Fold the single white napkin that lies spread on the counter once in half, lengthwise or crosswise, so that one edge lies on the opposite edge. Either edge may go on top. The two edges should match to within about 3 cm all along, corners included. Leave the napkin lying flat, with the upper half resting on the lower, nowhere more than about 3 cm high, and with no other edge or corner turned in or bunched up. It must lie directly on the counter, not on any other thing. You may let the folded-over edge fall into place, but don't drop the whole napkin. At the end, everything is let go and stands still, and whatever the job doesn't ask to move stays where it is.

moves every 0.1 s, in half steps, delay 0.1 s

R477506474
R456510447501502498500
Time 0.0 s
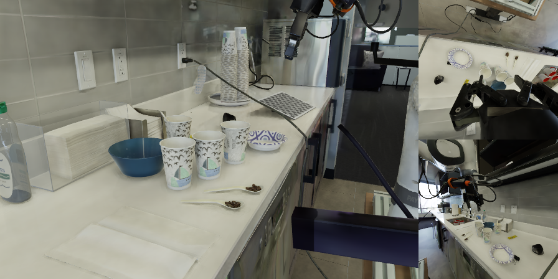C518 R550519473470595492476485404088e663464402

R426518413
R404522391501504496500
R392526381501504496494
R389530378501506496494
R388532380499506496494
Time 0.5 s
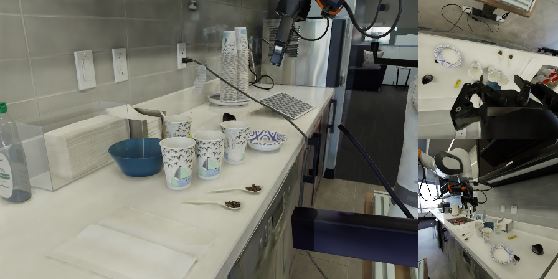C518 R537522456473596493475486404084e660462403

R390532381499506496500
R390534381499506496500
R388532382499506496500
R386532381499506496495
R382530380497506495495
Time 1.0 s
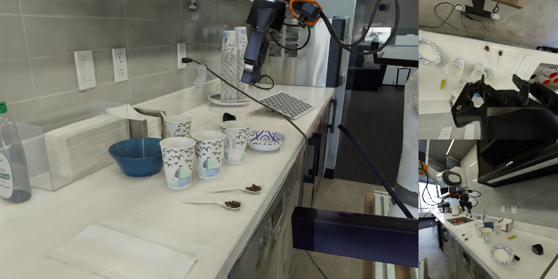C518 R519529433476597495473489404079e650456405

R380532380497506495494
R378534379497506495500
R376536379496506493495
R375540376496506493500
R374544378496506493495
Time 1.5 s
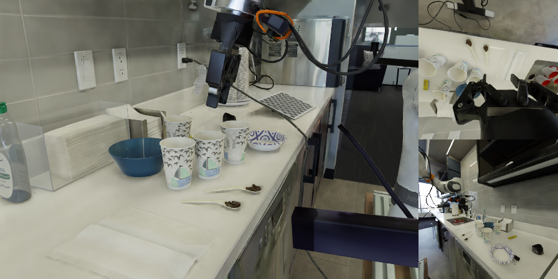C518 R501537411479598497471491405070e632450407

R374548380499506491500
R375554382500506492494
R374558384501506490500
R374564384501506490494
R376568385499508489500
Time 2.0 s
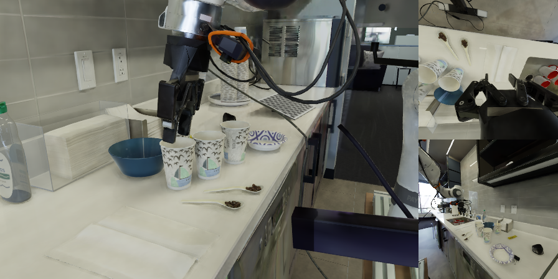C518 R483546389484599497468492406061e607449410

R378578387499508489493
R381586390499508489495
R392594402500508487492
R403596412502508486495
R420594432502508486493
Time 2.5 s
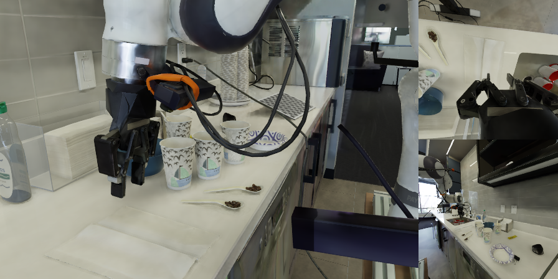C518 R466562370490599497465494407051e579458412

R431590445504508487500
R446582465504508489494
R455576476505508489500
R466566488505508491495
R475560494507506492500
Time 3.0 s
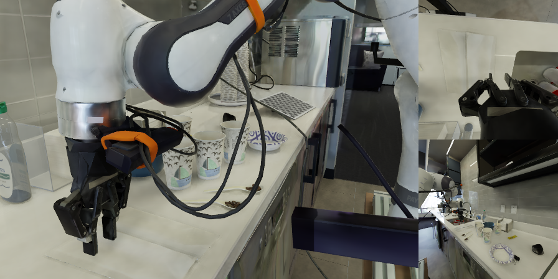C518 R457579360497600497462496408041e561470410

R481538500506506494500
R484518504507504496500
R488502505507504498500
R490494505506502500500
R492492506506502500500
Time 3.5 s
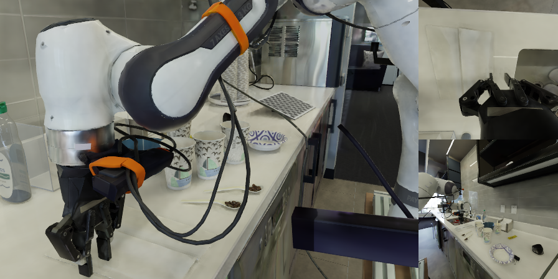C518 R456586359500600497460497408039e556475409

R494494506506502500500
R494496506
R497500503
hold
hold
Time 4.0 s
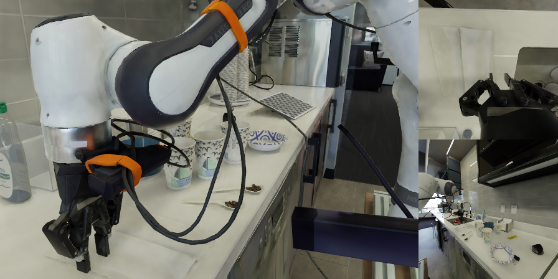C518 R455584360500600500459500409039e556476408

hold
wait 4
R503502503
R506506508
R508508509
R511512512
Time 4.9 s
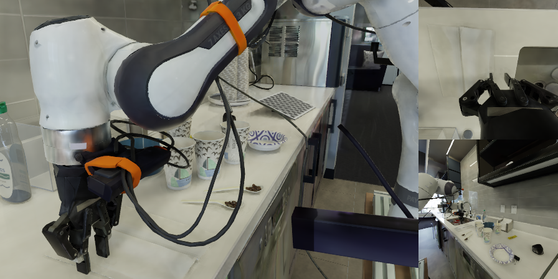C518 R455585360500600500459500409039e556476408

R513516512
R515516513
R513518512
R512520510498496501500
R510520509
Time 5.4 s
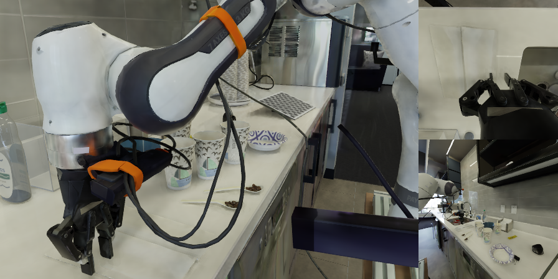C518 R456587361501600501459502409039e556476408

R508522507
R506524506497496503500
R505522506497496503500
R503522505497496503500
R503524503496496505500
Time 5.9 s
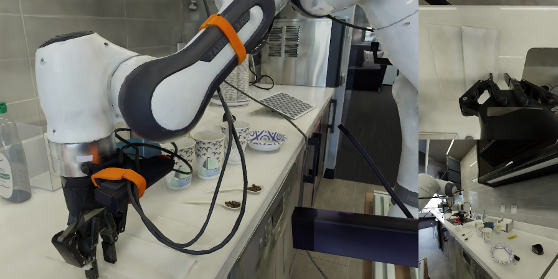C518 R457590362502600501459502409039e555477408

R503522503496496505500
R503524503496496505500
R503524503
R503522503
R503522503
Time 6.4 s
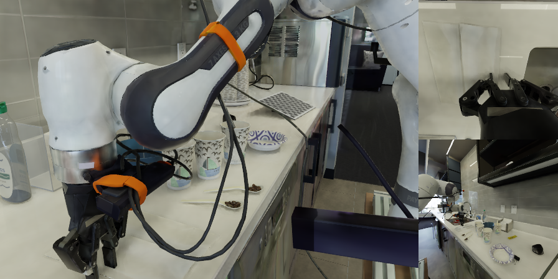C518 R456592362501600501459502409039e555478408

R500500500500500500500
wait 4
R502502501500500500460
R502500501500500500460
R502502499500500500464
R503504497500500500474
R505504497500500500484
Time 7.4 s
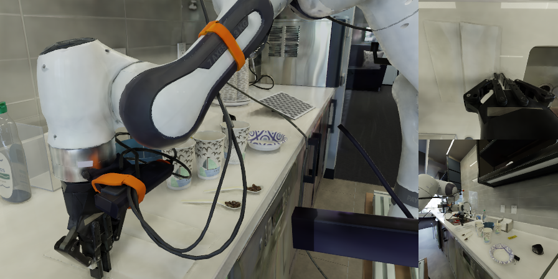C518 R456592363501600502459502409012e555478408

R505504497500500500491
R505504497498500499491
R505504497498500499491
R505504497
R505504497
R505504497
R505504497
R506478500
R507452504495498503491
R512424514
R517400528
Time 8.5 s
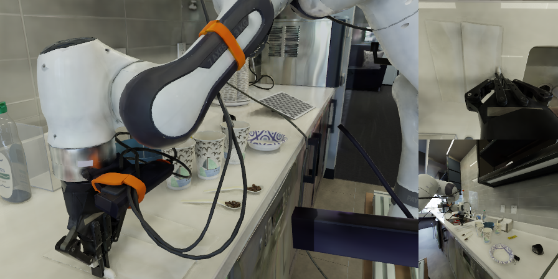C518 R456591362501600501459502409008e555477408

R525386547
R536384565
R546394577
R550406582
R550426576
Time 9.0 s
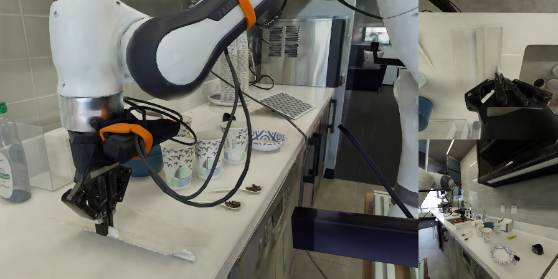C518 R458575370499600500458500409008e563469411

R547444567
R542456553
R534466538
R530472532
R525474527
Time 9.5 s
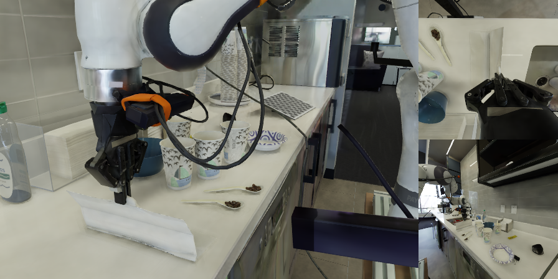C518 R463569380500600500458500409009e571462414

R522476525
R519476527
R517476526
R515476526
R514476521
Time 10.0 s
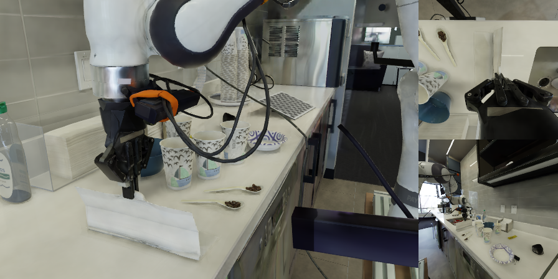C518 R465568384501600501458501409009e573461414

R512478516
R509478511
R506480508
R504480507
R504480507
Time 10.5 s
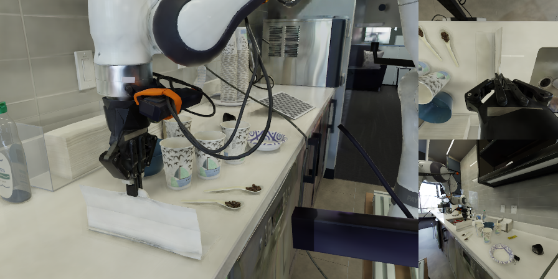C518 R467568385501600501458501409009e575460415

R502480507
R503486505
R502492501
hold
R501504496
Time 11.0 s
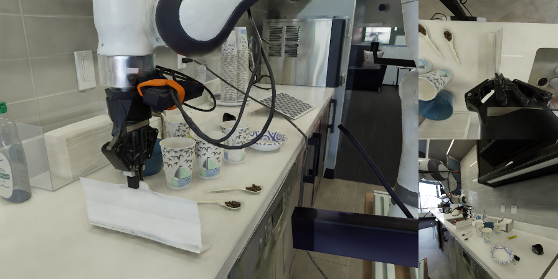C518 R467565386500600500460500408009e577459415

R499504498
R496504499
R496502499
R496502499
R496502499
R496502499
R496502499
R496502499
R496502499
R496502499
R496502499
R496502499
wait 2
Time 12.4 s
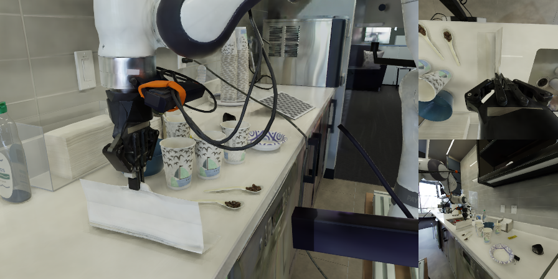C518 R467566386500600499460499408009e577459415

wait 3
R509504526
R521510555
R525510556
R534526567
R544536570502498501491
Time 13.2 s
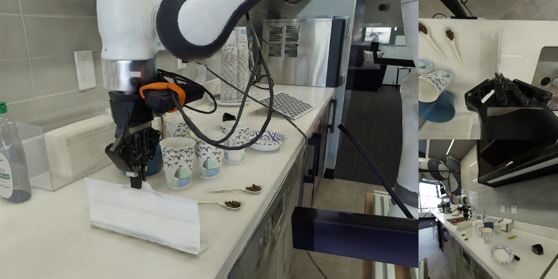C518 R467567391500600499459499409009e577459417

R543532557
R544544553
R542550546
R536544538
R532544533
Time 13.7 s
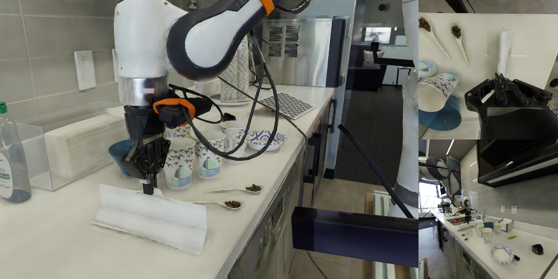C518 R471576400500600499458499409009e577458418

R527542527
R523540522
R519536518
R519540514
R517546512
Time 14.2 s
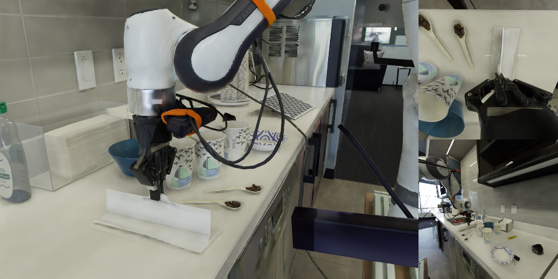C518 R473580404500600499458499409008e577458419

R517550507
R517550507
R512536510
R510526514
R509518513506496502491
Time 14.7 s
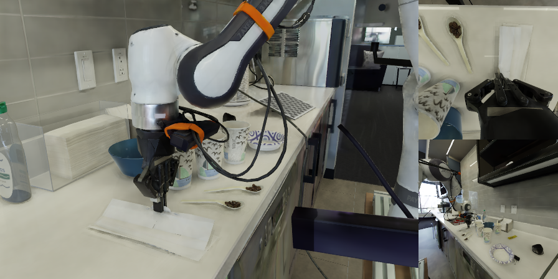C518 R474587404500600498458498409009e575460420

R509512513506496500491
R510508514506496500491
R509506513506496500491
R509504513506496502491
R509504513506496502491
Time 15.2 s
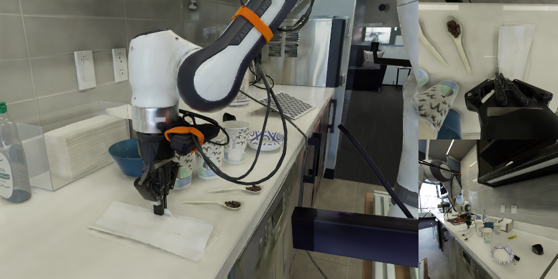C518 R474589404500600497457498410009e574460420

R510502509506496502491
R509500505
R506498502
R504494501
R504494501
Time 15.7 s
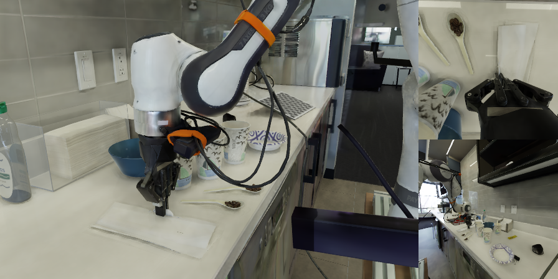C518 R475590405500600500459500409009e574460420

R504494501
R502496501
hold
hold
hold
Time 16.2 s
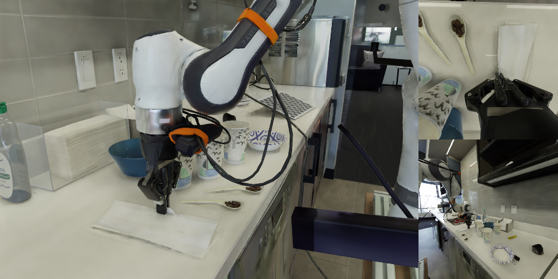C518 R476589406500600500459500409009e575460420

hold
hold
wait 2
R498502499498500499518
R498502499498500499518
R498502499498500499517
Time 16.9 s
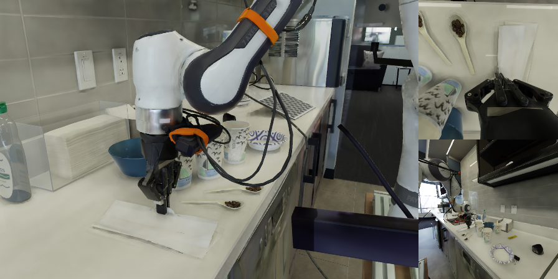C518 R476589406500600500459500409014e575460420

R498502499498500499507
hold
hold
hold
hold
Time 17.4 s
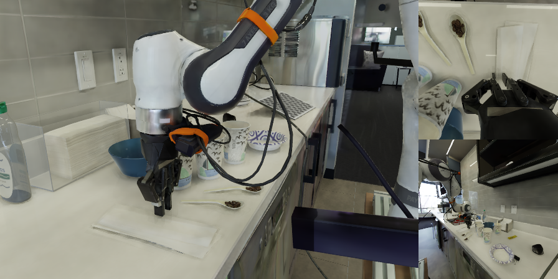C518 R476589406500600500459500409026e575460420

hold
hold
hold
R497456497
R493412496
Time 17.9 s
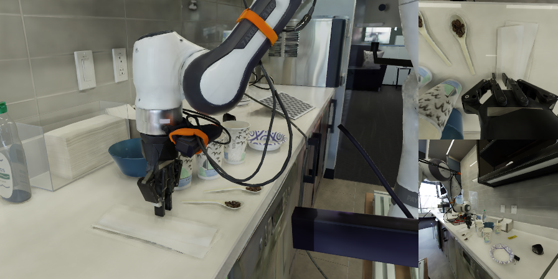C518 R476589406500600500459500409026e576459420

R490370493501498498507
R492344491503498497507
R490334486503498497508
R489338482
R484344478501498496506
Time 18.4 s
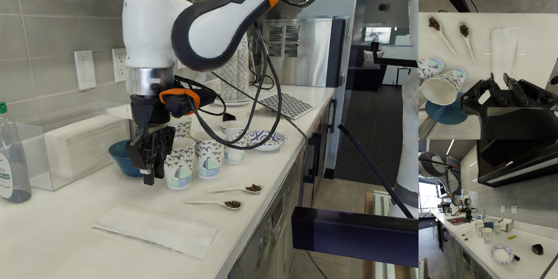C518 R471568405498600500458499409035e582456418

R478352477
R485396481
R492438485
R501476490499496496500
R507492492500496494500
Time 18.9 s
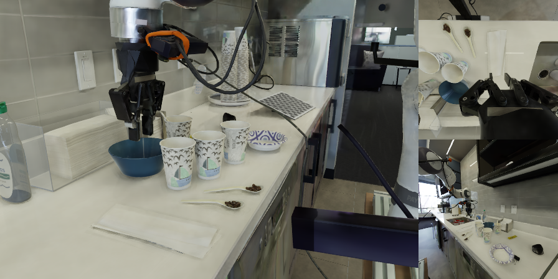C518 R467547403498600500458499409039e585454417

R509496492500498494500
R506496494
R504496493
R500496494
R499498498
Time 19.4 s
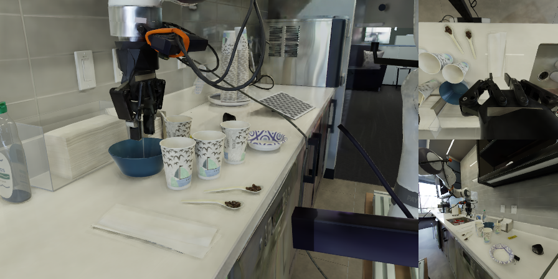C518 R468547402500600500459500409039e585455417

hold
hold
hold
hold
hold
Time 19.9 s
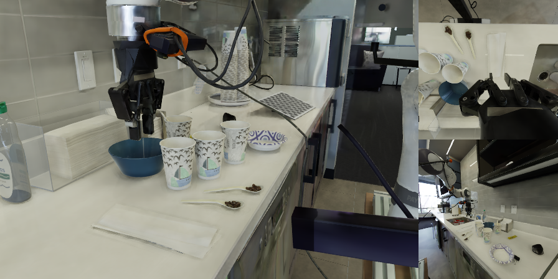C518 R468547402501600500459500409039e584455417

hold
hold
hold
hold
hold
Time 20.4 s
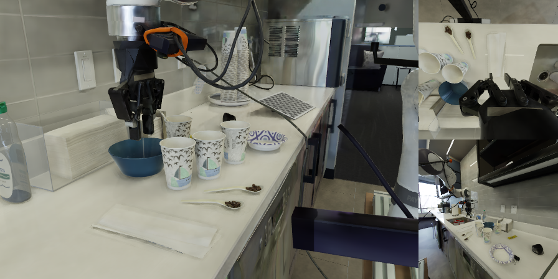C518 R468547402501600500459500409039e584455417

hold
hold
hold
hold
hold
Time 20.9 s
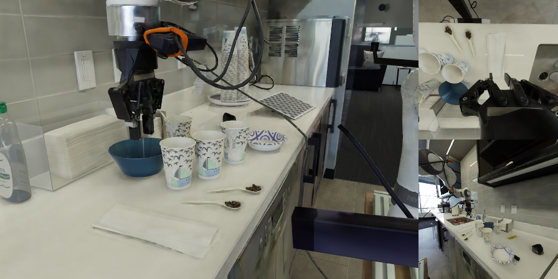C518 R468547402501600500459500409039e584455417

done
